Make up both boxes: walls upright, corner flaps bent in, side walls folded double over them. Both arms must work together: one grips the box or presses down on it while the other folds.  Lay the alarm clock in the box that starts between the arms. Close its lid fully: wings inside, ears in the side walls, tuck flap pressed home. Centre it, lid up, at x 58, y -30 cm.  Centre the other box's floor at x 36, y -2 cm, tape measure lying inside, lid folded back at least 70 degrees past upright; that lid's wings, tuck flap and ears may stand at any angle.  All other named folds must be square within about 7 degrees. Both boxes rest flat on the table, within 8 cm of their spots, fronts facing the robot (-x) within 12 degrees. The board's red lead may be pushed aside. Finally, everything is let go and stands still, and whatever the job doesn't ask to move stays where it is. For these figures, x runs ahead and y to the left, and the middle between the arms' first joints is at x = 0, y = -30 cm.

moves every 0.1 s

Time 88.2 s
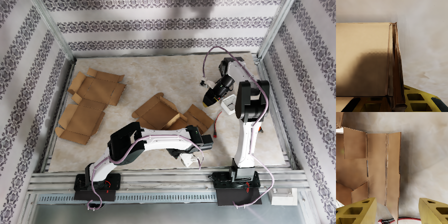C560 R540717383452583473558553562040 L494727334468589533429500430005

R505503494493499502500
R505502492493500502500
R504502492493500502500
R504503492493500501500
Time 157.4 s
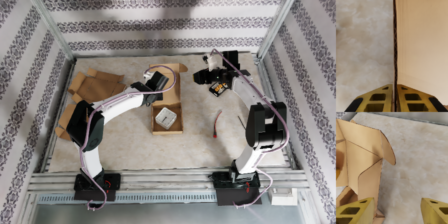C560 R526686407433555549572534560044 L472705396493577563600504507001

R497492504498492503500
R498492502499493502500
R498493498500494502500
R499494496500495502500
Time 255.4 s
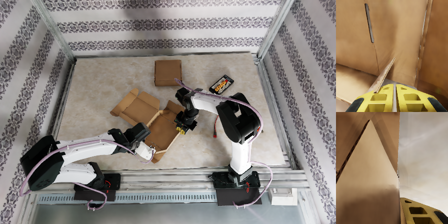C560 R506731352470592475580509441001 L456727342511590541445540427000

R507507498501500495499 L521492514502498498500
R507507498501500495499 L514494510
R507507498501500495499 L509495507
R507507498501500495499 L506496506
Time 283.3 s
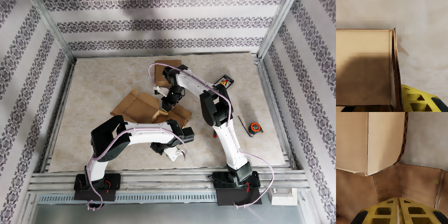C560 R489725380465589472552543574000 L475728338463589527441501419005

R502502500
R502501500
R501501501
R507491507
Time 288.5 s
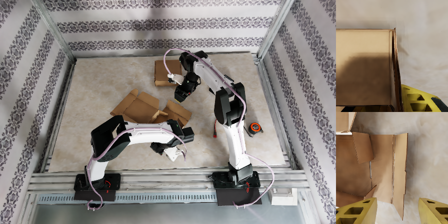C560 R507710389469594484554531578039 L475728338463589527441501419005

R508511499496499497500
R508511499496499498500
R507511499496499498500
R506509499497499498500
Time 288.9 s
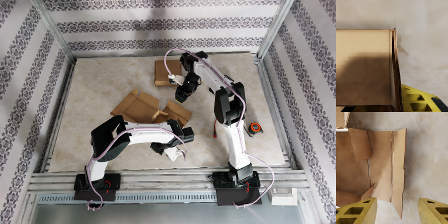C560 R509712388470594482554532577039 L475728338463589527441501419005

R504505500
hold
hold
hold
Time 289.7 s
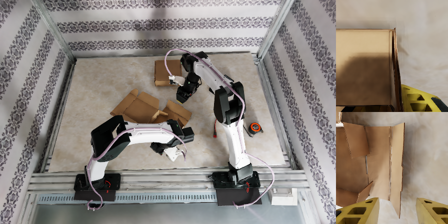C560 R510714387472594478554534577032 L475728338463589527441501419005

R514507469495501503481
R512497470499501506487
R506488476503501510484
R502488477504500512490
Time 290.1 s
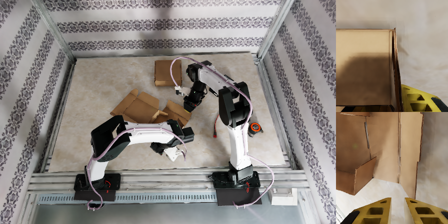C560 R518719375474592469556540573007 L475728338463589527441501419005

R496497481504500511490
R492506483503500510500
R485513488504500509500
R480517492505500508500
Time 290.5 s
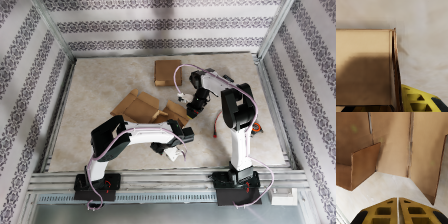C560 R519725369472590467555543572000 L475728338463589527441501419005

R480507498506501508500
R481498501506501508500
R478493501505501507500
R476491498504502507500
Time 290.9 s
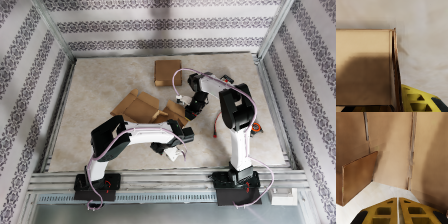C560 R517728369470591470553542573000 L475728338463589527441501419005

R472491496503502506500
R471491495502502506500
R472491493502502506500
R473491492502502506500
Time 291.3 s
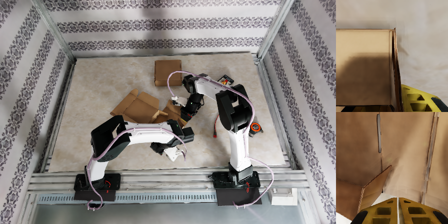C560 R511728367471591470553541574000 L475728338463589527441501419005

R472491497502502506500
R472490500502502506500
R477490502502503506500
R481491504502503506500
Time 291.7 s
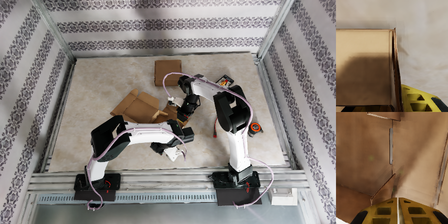C560 R507727367470591471553541574000 L475728338463589527441501419005

R485493502501502506500
R486494501501502506500
R491483509501501506500
R497472516501501506500
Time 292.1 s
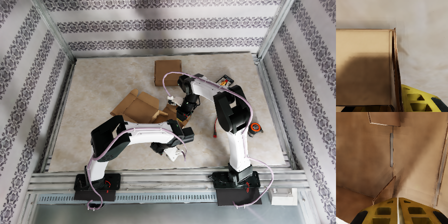C560 R506725369469591473553540575000 L475728338463589527441501419005

R502463529503501503516
R510463532502500500516
R513478526500500497536
R513492515498499495525
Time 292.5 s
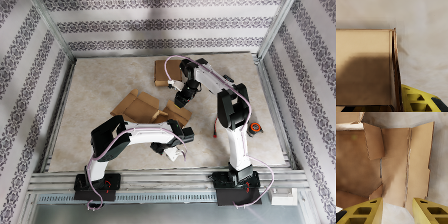C560 R506713382464592481553536576033 L475728338463589527441501419005

R513502506496498494513
R511504505497498495500
R510502506498498496500
R510501506499499496500
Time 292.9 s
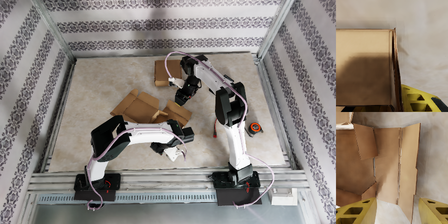C560 R508713386467592480553536576040 L475728338463589527441501419005

R509501506499499496500
R508502505499499497500
R508503506499499497500
R508503504499499497500
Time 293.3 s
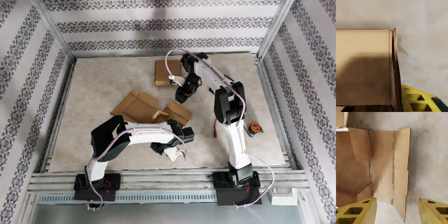C560 R508713388467592480554535577040 L475728338463589527441501419005

R507503502499499497500
R507503499499499497500
R506503498499499497500
R506503498
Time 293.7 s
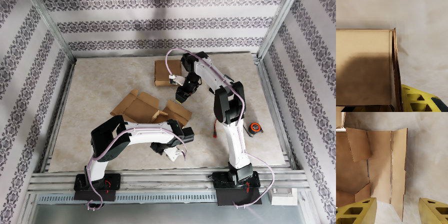C560 R509713389468593480554535577040 L475728338463589527441501419005

R505503499
R505502499
R503502500
R502501500
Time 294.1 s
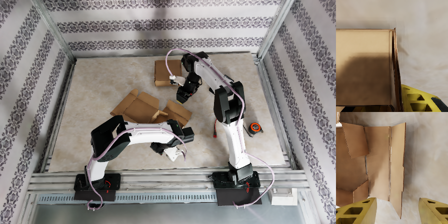C560 R510714388470593479554535577040 L475728338463589527441501419005

hold
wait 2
R498508498499500502500
R497517497497500503500
R496525495495500504500
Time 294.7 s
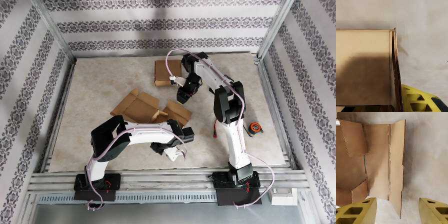C560 R510715388471593478554535577040 L475728338463589527441501419005

R494531494494500505500
R490531493496501506500
R487528493498501506500
R485525493500501506500
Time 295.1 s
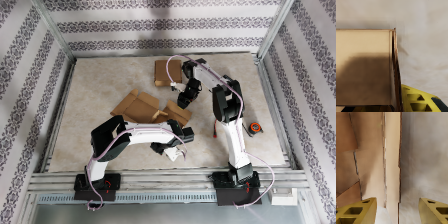C560 R511725385471592473554539574040 L475728338463589527441501419005

R483523494502501506500
R484516496502501506500
R484507498502501506500
R484499499502501506490
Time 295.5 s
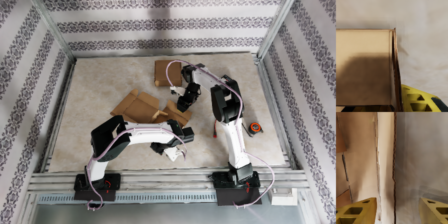C560 R511730385471592473554539575038 L475728338463589527441501419005

R485498497501501505490
R485497494500501505484
R485497492500501505489
R486497492500502505485
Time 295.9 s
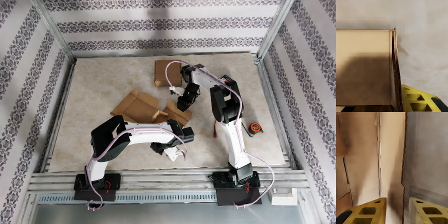C560 R510731384471592473553539575018 L475728338463589527441501419005

R486496492500502505490
R486493493501502505484
R487494494502501504487
R489491497509499499500
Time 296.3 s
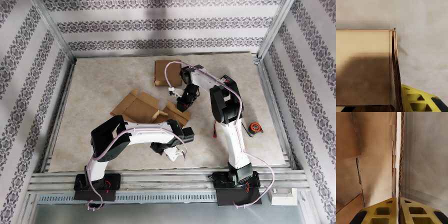C560 R507729381468590470553543573001 L475728338463589527442501419005

R491486499515500495500
R490480497519500492500
R489475496520500491500
R488472493520500491500
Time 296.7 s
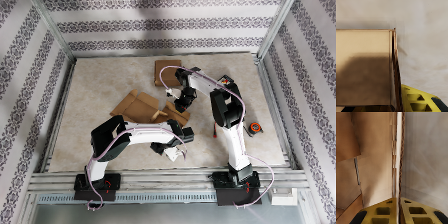C560 R506727380477596483556527578001 L475728338463589527442500418005

R487471491520500491500
R486474489520500491500
R485475487520500491500
R485479486515500495500
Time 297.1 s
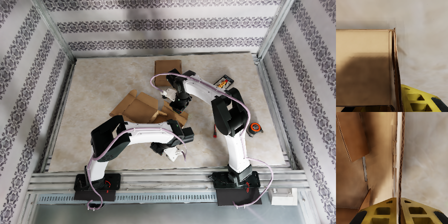C560 R504721378490599500558506582001 L475728337463589526443500418005

R486482487509500499500
R486485487505500502500
R486486485504500503500
R484486482503500503500
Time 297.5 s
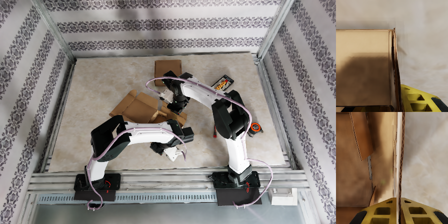C560 R502718376494600505557500582001 L475728338463589526443500418005

R482486479502500504500
R484488482501500505500
R486491485501500505500
R488493488501500505500
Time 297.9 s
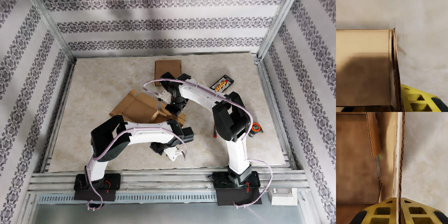C560 R501717374494600506558499582001 L475728338463589526443500418005

R489494489501500505500
R489494490501500505520
R489494490501500505520
R490494493501500505514
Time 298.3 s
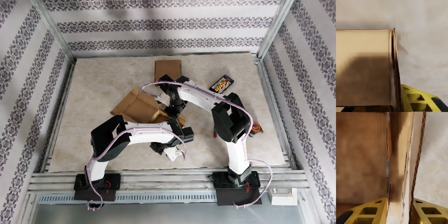C560 R499717370494600504556500583019 L475728338463589528440500420005

R494491500502501505500
R497491505503501504500
R499494505502501503500
R500499504
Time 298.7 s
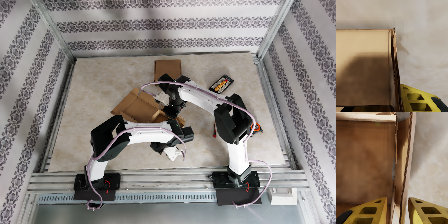C560 R498715370490599506557501582020 L475728338463589528440500420005

R501501502 L499500498
R502492502
R503481503
R503472504
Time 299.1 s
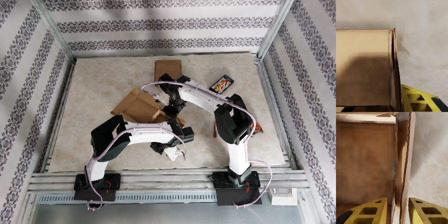C560 R497713371489599506557501582020 L475728338463589528441501420005

R503463505
R505472502
R507483498
R508493496498499497500
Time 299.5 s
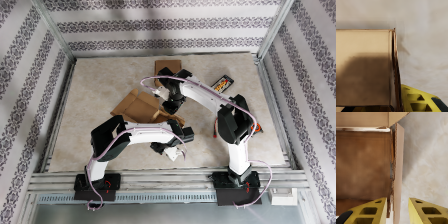C560 R497707372488599508557501582020 L475728338463589528441501419005

R506494497498499498500
R504494500
R502495501
hold
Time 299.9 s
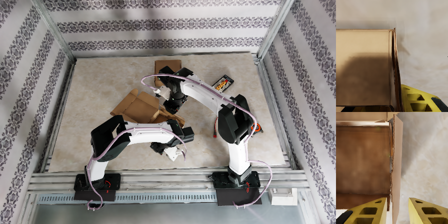C560 R498705372490599506558501582020 L475728338463589528441501419005

hold
hold
hold
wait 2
R504500510501500500508
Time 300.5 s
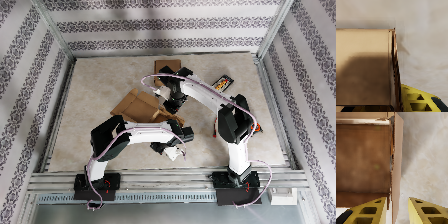C560 R498705372490599506557501582021 L475728338463589528442501419005

R510500519501500500508
R515501526500501500513
R518505527499500499509
R512512516497499498505
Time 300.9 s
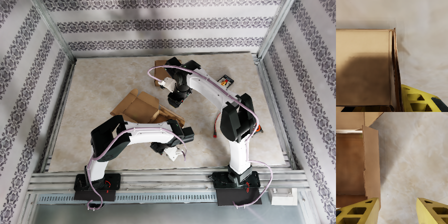C560 R503700380487598512559498581035 L475728338463589528442501419005

R505519505495498496500
R500537498494498496500
R498550497494499496500
R498548497494499497500
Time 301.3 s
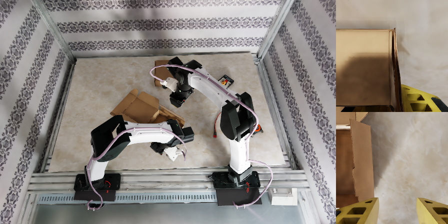C560 R505704381488599509558499581036 L475728338463589527442501419005

R497540499495499497500
R491529495497499499500
R486525488
R484526480497499498500
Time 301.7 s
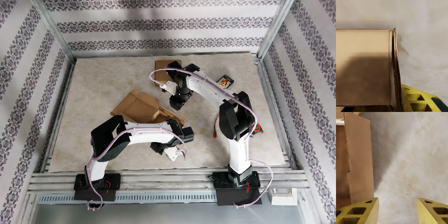C560 R504708379489599508557500582036 L475728338463589527442501419005

R481522477
R481518477
R483514479
R487518484500503500500
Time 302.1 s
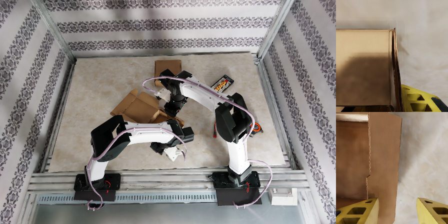C560 R498712372490599505555501583036 L475728338463589527442501419005

R491523488501504500500
R495528494501504500500
R497530498502503500500
R497529501502502501500
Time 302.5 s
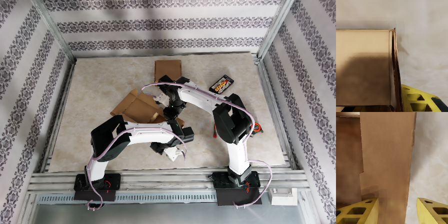C560 R498717370490599505556502583036 L475728338463589527442501419005

R497528502
R497527502
R498523501
R499523500500502499494
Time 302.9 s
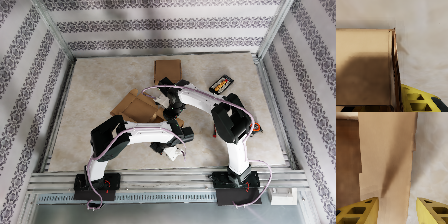C560 R497720370488599507556501583035 L475728338463589527442501419005

R500524499500502498494
R501526498
R501529498499502498500
R502530497498502497500
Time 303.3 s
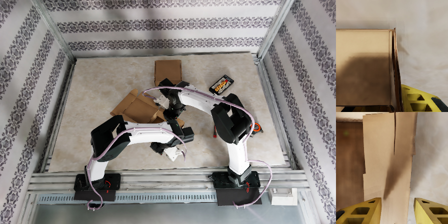C560 R497722371487599508556501583030 L475728338463589527442501419005

R502528497498502497500
R502528497498502497500
R502527497498502497500
R502527498498502497500
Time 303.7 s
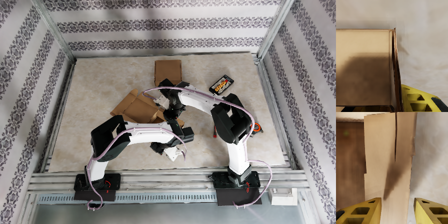C560 R496722371487599508556501583030 L475728338463589527442501419005

R502527498498502497500
R502526498498502497500
R503524498498501496500
R503517498499501497470
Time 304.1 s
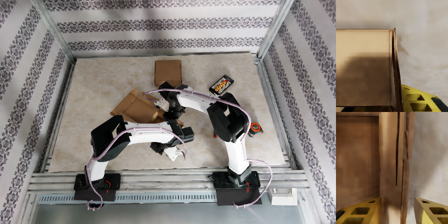C560 R497729370488599505557503582020 L475728338463589527442501419005

R502505500501500498470
R500497501502500499490
R500496501502499499495
R500496501501499499495
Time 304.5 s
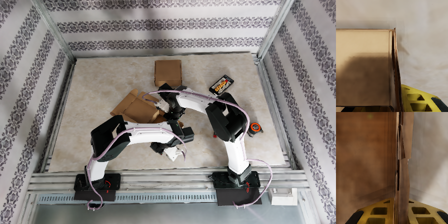C560 R497730369489599505558502581005 L475728338463589527442501419005

R501496501501499500495
R500496501
R500496501
R500496501
R500496501
R500496501
R500496501
R501497501
R500497501
R500497501
R500497501
R500497501
R500497501
R500497501
R500497501501499500525 L500500500500500500526
R500497501501499500525 L500500500500500500526
R500497501501500500519 L500500500500500500518
R499497501 L502500501
